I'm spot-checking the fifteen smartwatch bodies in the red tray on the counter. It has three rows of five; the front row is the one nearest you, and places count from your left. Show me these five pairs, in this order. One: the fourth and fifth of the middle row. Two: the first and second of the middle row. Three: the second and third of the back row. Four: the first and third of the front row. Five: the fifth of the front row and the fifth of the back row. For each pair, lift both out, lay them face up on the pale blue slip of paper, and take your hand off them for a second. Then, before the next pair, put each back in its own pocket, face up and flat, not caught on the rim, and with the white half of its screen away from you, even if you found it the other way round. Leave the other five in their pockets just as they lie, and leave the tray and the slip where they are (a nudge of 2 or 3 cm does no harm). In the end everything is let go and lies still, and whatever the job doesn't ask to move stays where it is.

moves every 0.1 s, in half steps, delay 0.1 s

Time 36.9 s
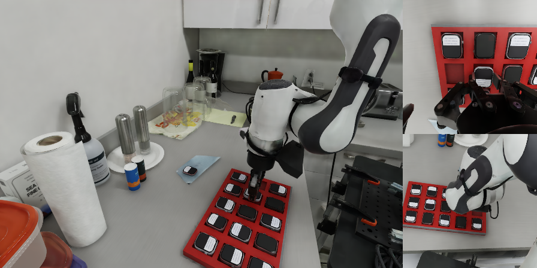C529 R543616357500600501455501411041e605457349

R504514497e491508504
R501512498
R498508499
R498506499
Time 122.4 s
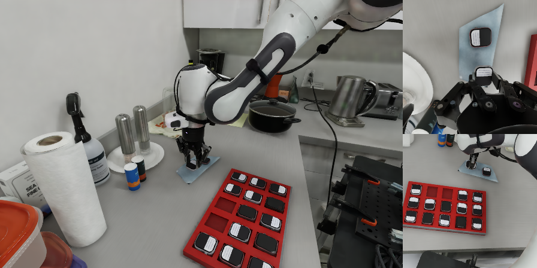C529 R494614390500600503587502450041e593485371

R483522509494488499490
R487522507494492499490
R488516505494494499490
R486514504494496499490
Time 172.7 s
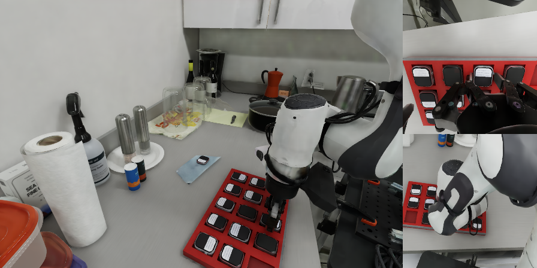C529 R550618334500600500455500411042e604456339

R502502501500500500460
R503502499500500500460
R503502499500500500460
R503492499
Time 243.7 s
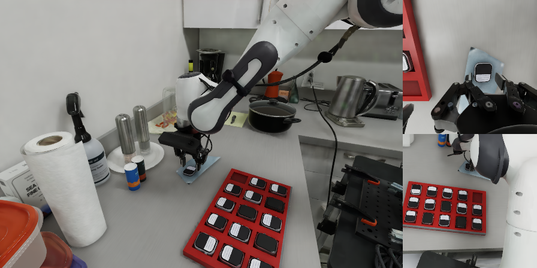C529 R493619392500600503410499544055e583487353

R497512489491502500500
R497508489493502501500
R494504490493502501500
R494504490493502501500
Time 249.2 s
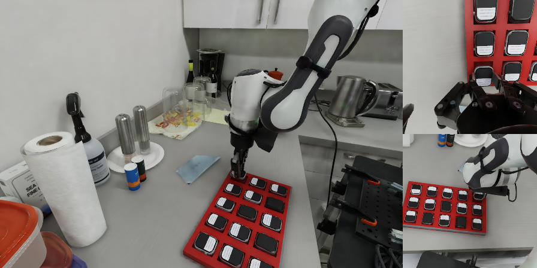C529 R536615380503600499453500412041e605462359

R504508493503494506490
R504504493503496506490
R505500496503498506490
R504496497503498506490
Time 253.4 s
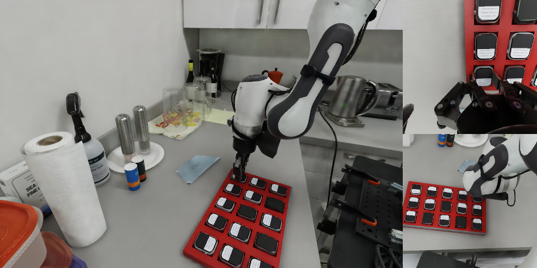C529 R536618380500600500454500411041e604463359

hold
hold
R502498497498498499515
R504496497498500499515
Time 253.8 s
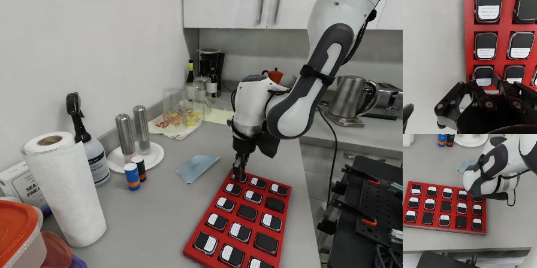C529 R536618380500600500455500411041e604463359

R504496497498500499515
R504496497498500499508
R503486499
R501476498
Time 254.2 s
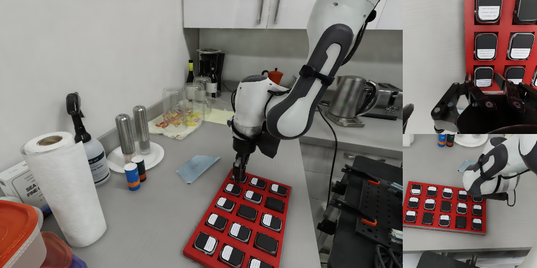C529 R537618380500600500455500411056e604463359

R501454498
R504434497
R508402498
R513376498
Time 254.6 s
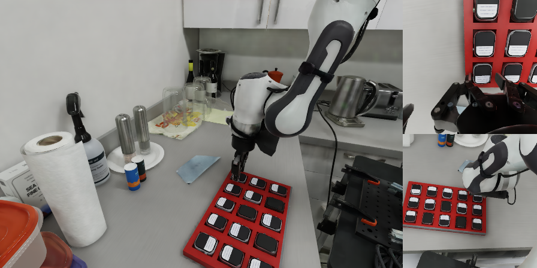C529 R534614380499600499455499411056e606461358

R520360497
R525352496
R532370493
R536390493
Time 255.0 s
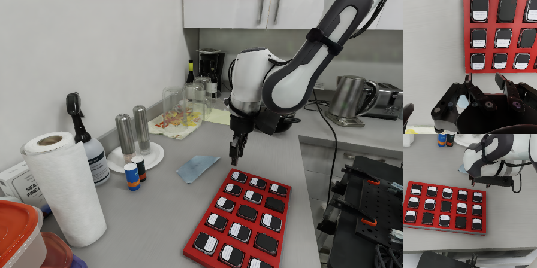C529 R532598380498600499454498411056e613454354

R539428492
R538458494
R535480495
R533488494
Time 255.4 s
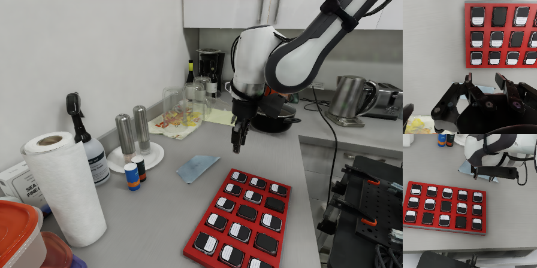C529 R533588380498600499455499411056e619449349

R531490494
R530488496
R524486498
R519486499
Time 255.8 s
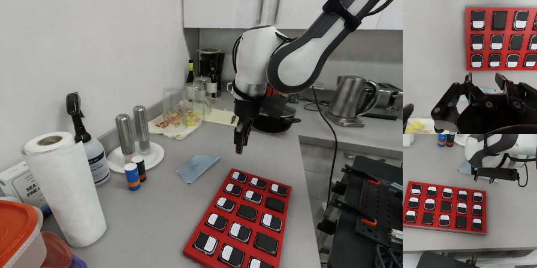C529 R535588379499600499455499411056e620449349

R510490499
R503496499
hold
R497504501
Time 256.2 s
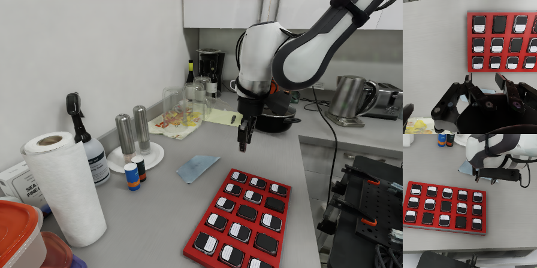C529 R537586379500600499455500411056e622448348

R497504501
R497504501
R496504503
R496504503
R496504503
R496504503
R496504503
R496504503
R496502503
R495502502
R495500502
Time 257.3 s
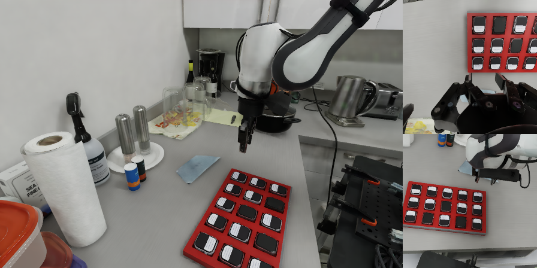C529 R537587379500600499455499411056e622448348

R495500502
R495500502
R495500502
hold
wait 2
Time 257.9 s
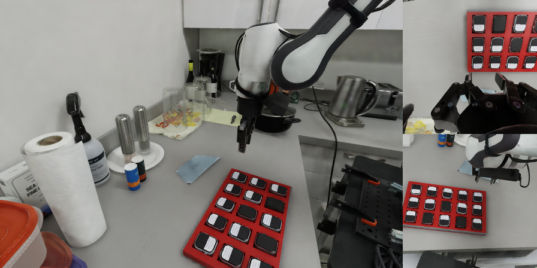C529 R537587379500600499455499411056e622448348

done
